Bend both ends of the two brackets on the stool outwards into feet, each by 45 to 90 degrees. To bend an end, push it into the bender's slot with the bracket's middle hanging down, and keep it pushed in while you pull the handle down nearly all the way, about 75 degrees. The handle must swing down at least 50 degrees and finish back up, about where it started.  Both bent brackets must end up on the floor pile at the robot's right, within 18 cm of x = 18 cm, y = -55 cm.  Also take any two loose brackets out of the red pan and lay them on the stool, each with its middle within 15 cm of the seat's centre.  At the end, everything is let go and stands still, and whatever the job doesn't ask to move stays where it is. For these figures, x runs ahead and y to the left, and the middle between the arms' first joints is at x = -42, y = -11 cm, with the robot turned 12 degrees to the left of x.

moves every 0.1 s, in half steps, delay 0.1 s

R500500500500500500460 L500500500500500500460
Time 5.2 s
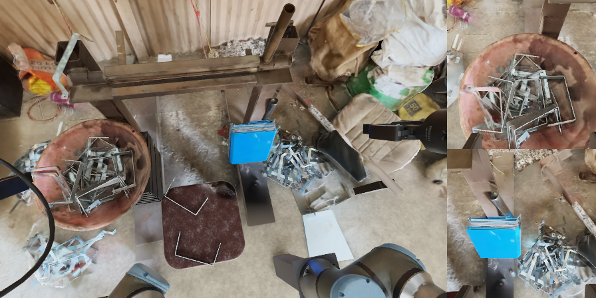C570 R595611308492587549599502514087 L401615275494588546598498518087

R500500500500500500460 L500500500500500500460
R500500500500500500460 L500500500500500500460
R500500500500500500475 L500500500500500500478
R500500500500500500492 L500500500500500500495
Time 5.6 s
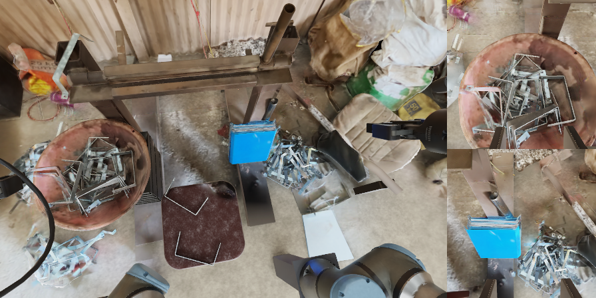C570 R595611308492587549599502514050 L401615275494588546598498518049

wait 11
R490504502500498500500
R463518505496492499500
R423538512493482499500
R380560511489472498500
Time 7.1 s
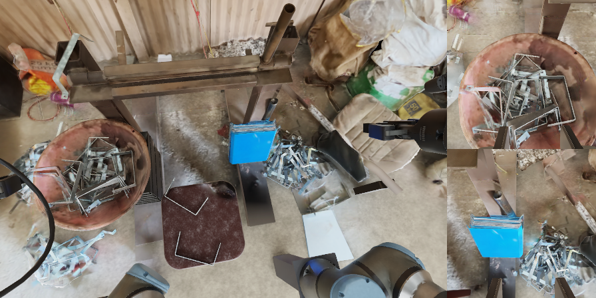C570 R591613309490588547598502517046 L401615275494588546598498518046

R343578502484464497500
R313594484481456494500
R295608460481450491500
R283620431480446490500
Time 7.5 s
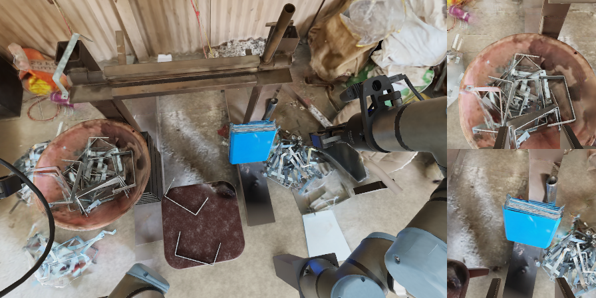C570 R562627308483592535592502540046 L401615275494588546598498518046

R283628398479444487500
R294632368481444486500
R312632341483444483500
R339630322485444481500
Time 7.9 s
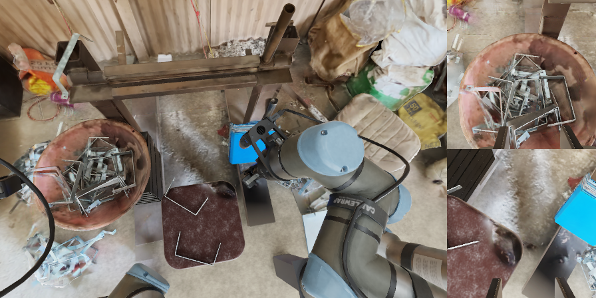C570 R523651288482597517572502569046 L401615275494588546598498518046

R370626312486446480500
R404618313489450479500
R432604324492454482500
R455590343493460483500
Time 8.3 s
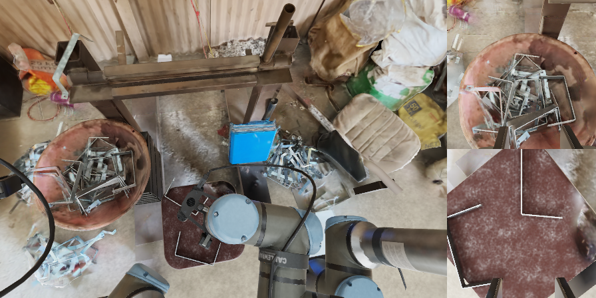C570 R500673255491600504545501589046 L401615275494588546598498518046

R475574368496466486500
R489556402499476489500
R495534439500486494500
R499514475500494497500
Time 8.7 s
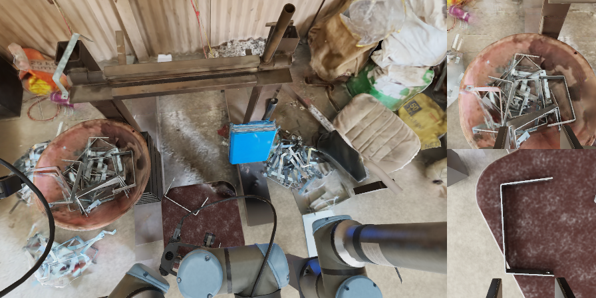C570 R495686232499600501526500596046 L401615275494588546598498518046

R500504494
hold
hold
hold
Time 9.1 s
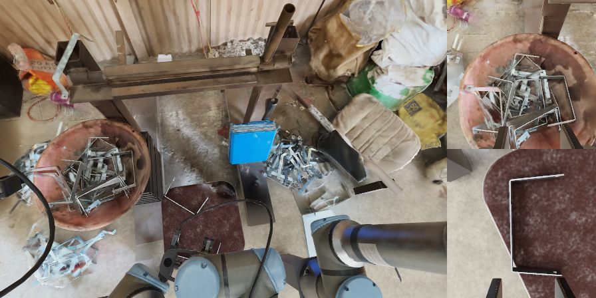C570 R495687230500600500525500597046 L401615275494588546598498518046

hold
R498520496
R499566489
R506608481
R510600482
R508552491
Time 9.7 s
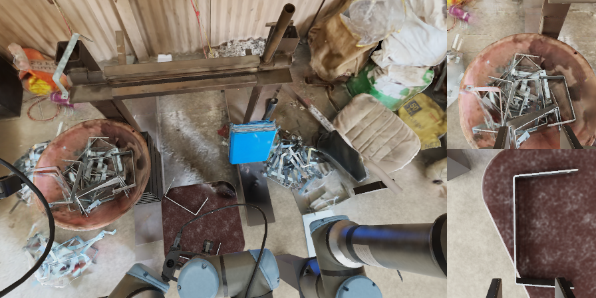C570 R495699228500600500525500597046 L401615275494588546598498518046

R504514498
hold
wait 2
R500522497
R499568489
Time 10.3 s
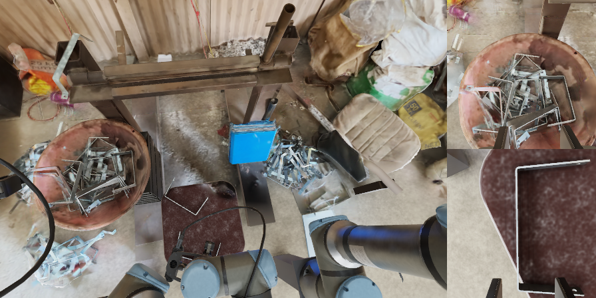C570 R496704228500600500525500597046 L401615275494588546598498518046

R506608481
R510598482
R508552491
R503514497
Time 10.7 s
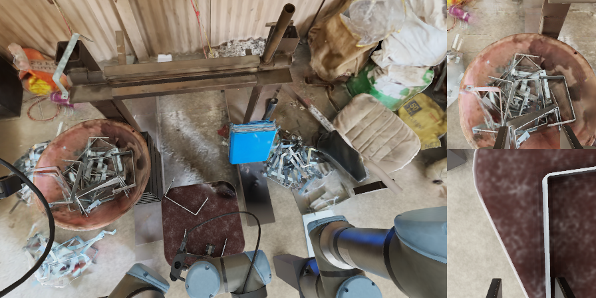C570 R497719225500600500525500597046 L401615275494588546598498518046

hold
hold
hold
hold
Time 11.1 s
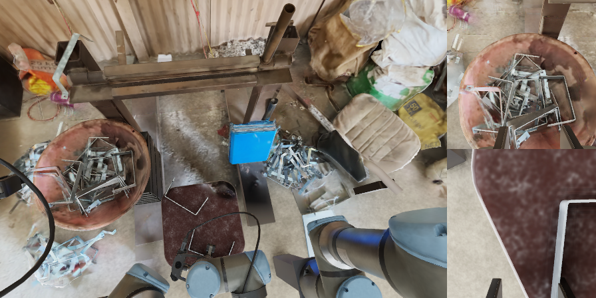C570 R497720225500600500525500597046 L401615275494588546598498518046

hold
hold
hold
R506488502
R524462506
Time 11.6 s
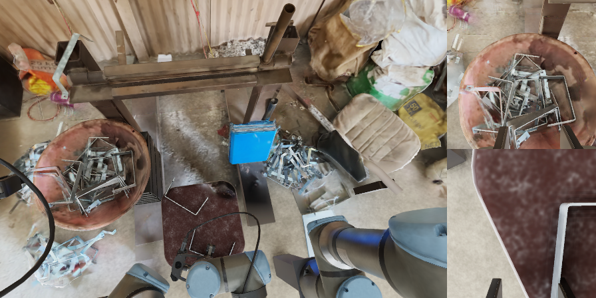C570 R497720225500600500525500597046 L401615275494588546598498518046

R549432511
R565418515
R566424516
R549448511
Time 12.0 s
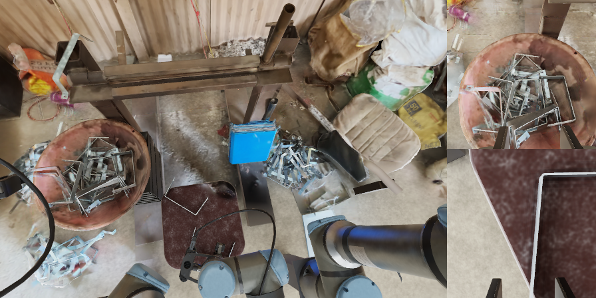C570 R506709227500600500525500597046 L401615275494588546598498518046

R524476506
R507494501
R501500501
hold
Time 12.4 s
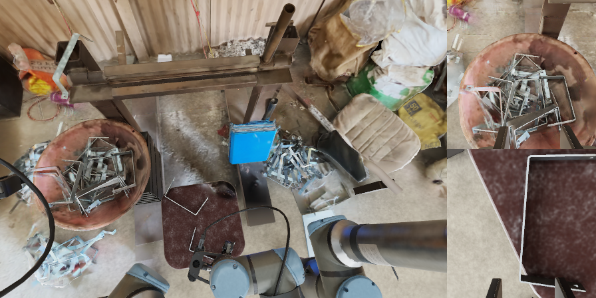C570 R510704228500600500525500597046 L401615275494588546598498518046

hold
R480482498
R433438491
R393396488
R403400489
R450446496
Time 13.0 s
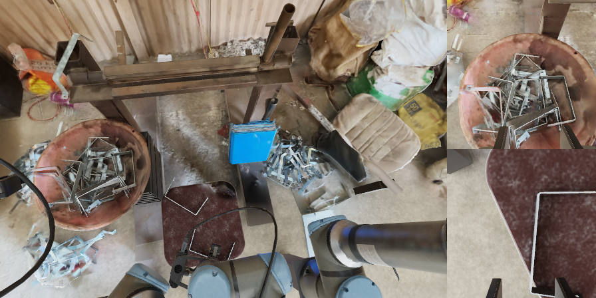C570 R498692226500600500525500597046 L401615275494588546598498518046

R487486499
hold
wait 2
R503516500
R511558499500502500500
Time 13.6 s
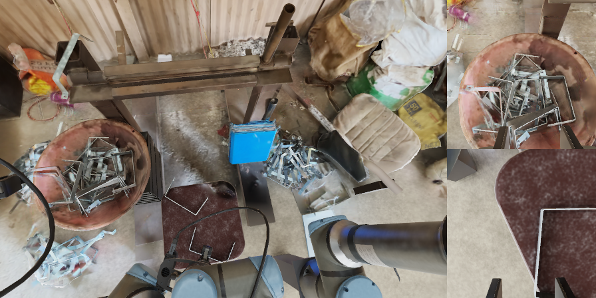C570 R494688226500600500525500597046 L401615275494588546598498518046

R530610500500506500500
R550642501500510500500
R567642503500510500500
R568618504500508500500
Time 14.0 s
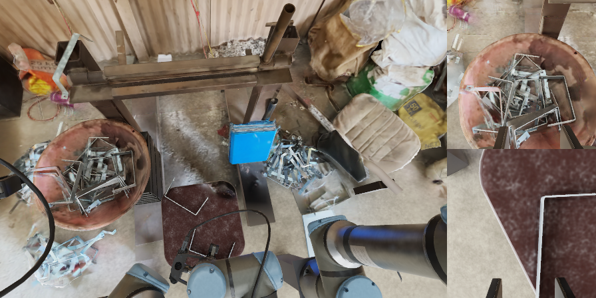C570 R501707226500600500529500596046 L401615275494588546598498518046

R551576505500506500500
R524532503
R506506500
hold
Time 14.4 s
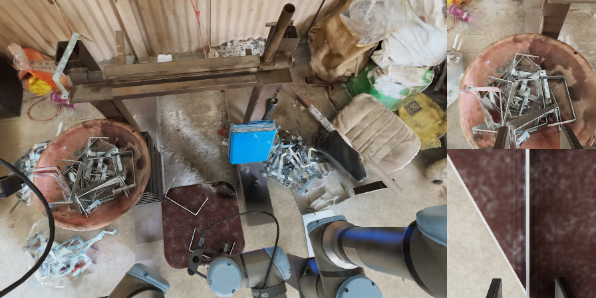C570 R509720227500600500532500595046 L401615275494588546598498518046

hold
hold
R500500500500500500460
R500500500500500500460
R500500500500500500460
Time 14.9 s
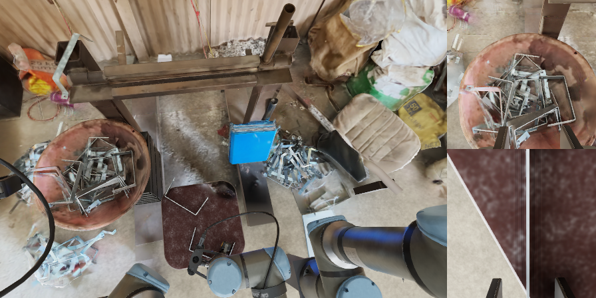C570 R509720227500600500532500595038 L401615275494588546598498518046

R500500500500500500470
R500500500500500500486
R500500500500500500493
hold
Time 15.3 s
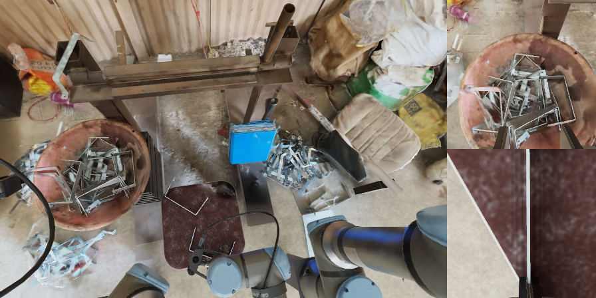C570 R509720227500600500532500595003 L401615275494588546598498518046

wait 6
R500490500
R500482500
R499462499
R497450500499500501497
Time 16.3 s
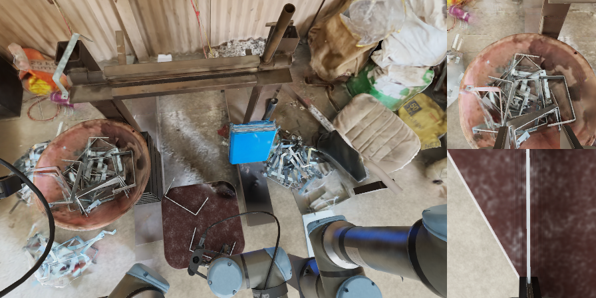C570 R509718227500600500532500595002 L401615275494588546598498518046

R494424516495502512497
R489406533491504522497
R486400557490504529497
R484406569492504527497
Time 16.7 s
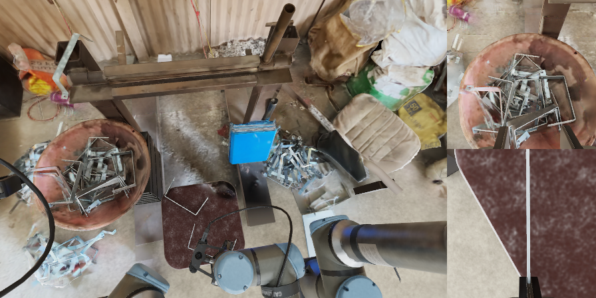C570 R508704230492600497533506594002 L401615275494588546598498518046

R485414580490504526497
R484416582490506526497
R484420587490504526497
R481420588492504527497
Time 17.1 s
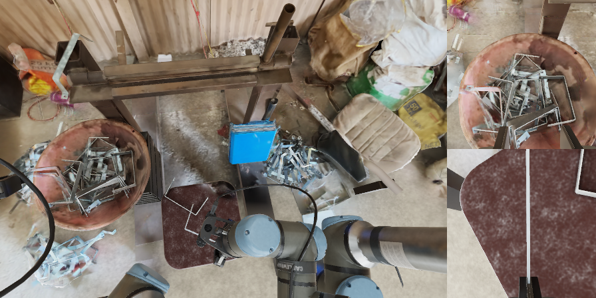C570 R506689245475596491534517592002 L401615275494588546598498518046

R481420590492504527497
R483422589492506527497
R484422590492504527497
R484424590492504527497
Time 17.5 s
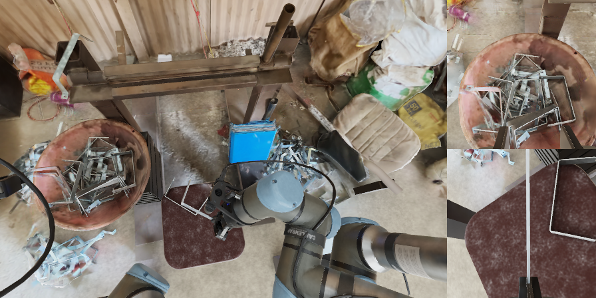C570 R502674261459590487533528590002 L401615275494588546598498518046

R483424592490504526497
R483424592490506526497
R483424592490504526497
R483424592492504527497
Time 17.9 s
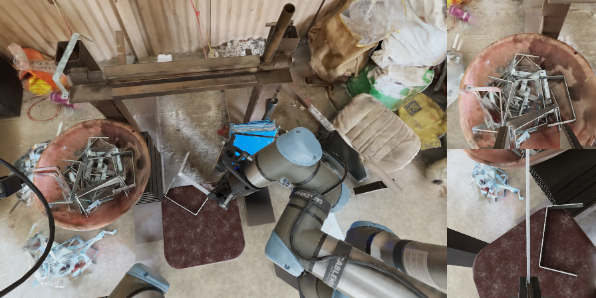C570 R499660277444581483530539587002 L401615275494588546598498518046

R484428587493504526497
R486432582493504523497
R488444567494504519497
R491456556495502514497
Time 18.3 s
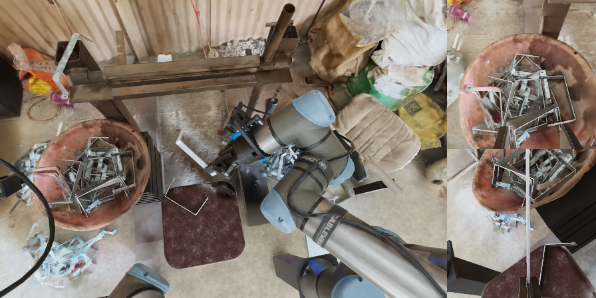C570 R497647292431570481525547584002 L401615275494588546598498518046

R496478529498502509497
R498490514
hold
hold
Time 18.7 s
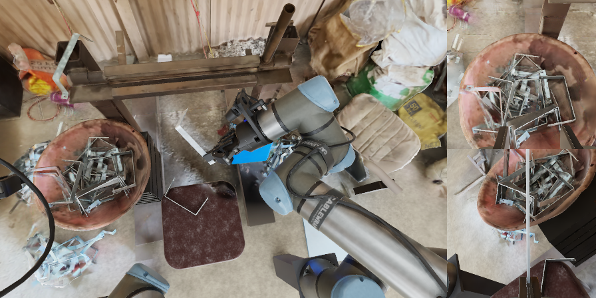C570 R496643298428566481523550583002 L401615275494588546598498518046

hold
L503500503
L509504511503498500500
L520508520506496500500
L532514531507494498500
L546514538511492497500
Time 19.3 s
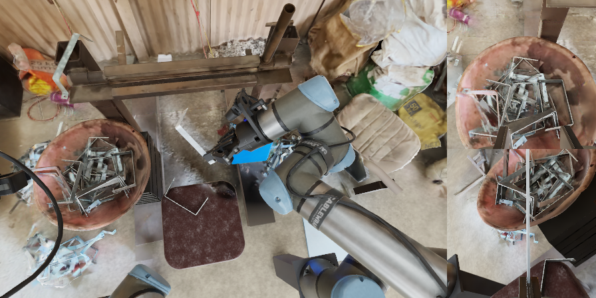C570 R496643298428566481523550583002 L403616278493587548598497519046

L559516545514490496500
L572518548517490493500
L587518550519490490500
L599520548522490487500
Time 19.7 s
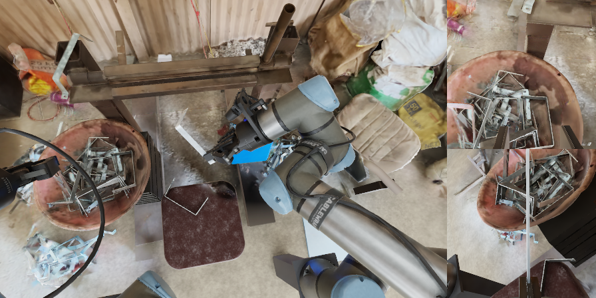C570 R496643298427566481523550583002 L414618286493583555597492525046

L613520542525490484500
L624518532524492482500
L632514523524492476500
L635512513524494473500
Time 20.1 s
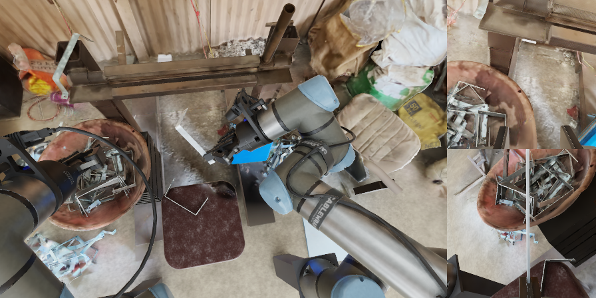C570 R496643298427566481523550583002 L435622294497574567593478528046

L636512500524494470500
L633510489522496469500
L626508478519498466500
L617506470516500466500
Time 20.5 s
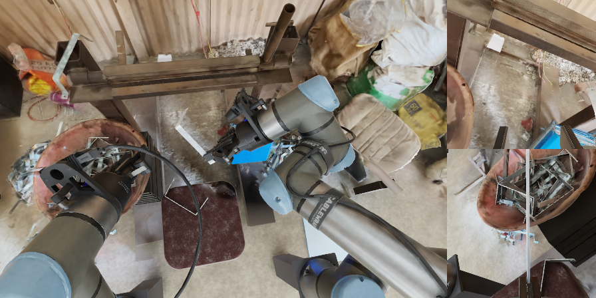C570 R496643298427566481523550583002 L460624294508563577586457526046

L606506465514500469500
L590504465511502472500
L572502467510502477500
L551502473506502481500
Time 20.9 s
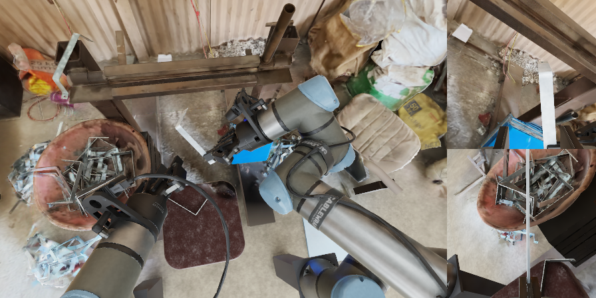C570 R496643298427566481523550583002 L478625288519553582576439521046

L532502483504500490500
L512502492
L504500498
hold
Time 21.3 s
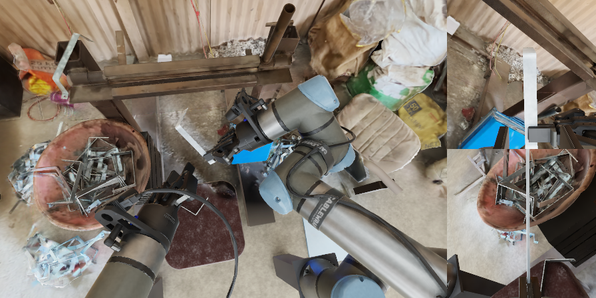C570 R496643298427566481523550583002 L484625285523550584572434520046

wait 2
L504506514
L510520549
L521540588
L529560609499500499500
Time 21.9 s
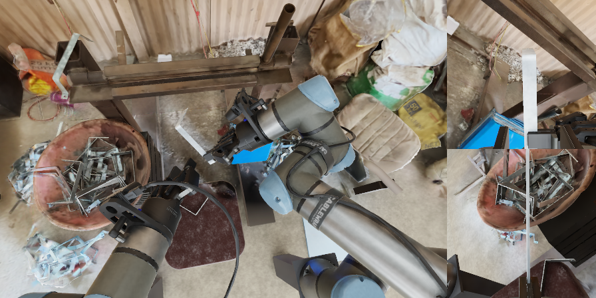C570 R496643298427566481523550583002 L485627290523550584572434520046

L531568600
L524554569
L512526532
L503504508
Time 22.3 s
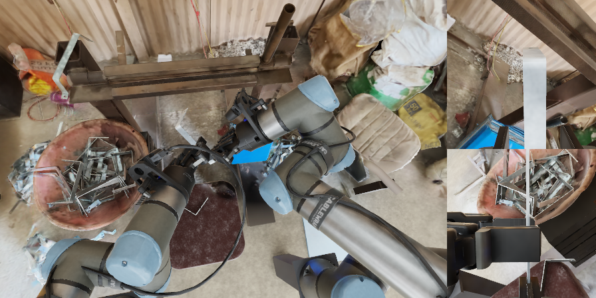C570 R496643298427566481523550583002 L490637306523550583572433520046

hold
hold
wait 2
L500500500501500499460
L500500500501500499460
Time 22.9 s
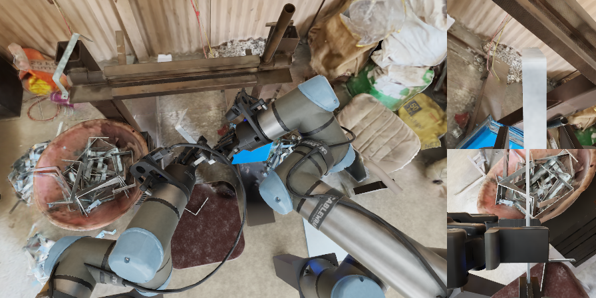C570 R496643298427566481523550583002 L490638306523550583572433520045

L500500500501500499460
L500502500500500500473
L500502500500500500482
L500502500500500500482
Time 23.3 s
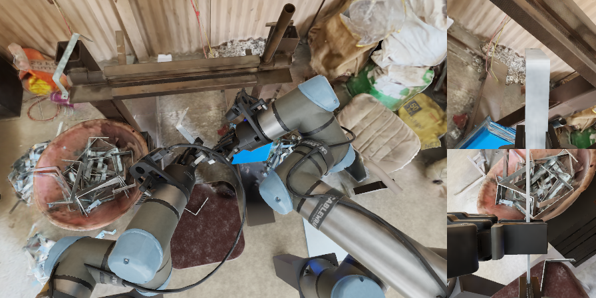C570 R496643298427566481523550583002 L490637306523550584571433520018

L500502500500500500482
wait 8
R501498499500500500540
R501498499500500500540
R503496500500500500540
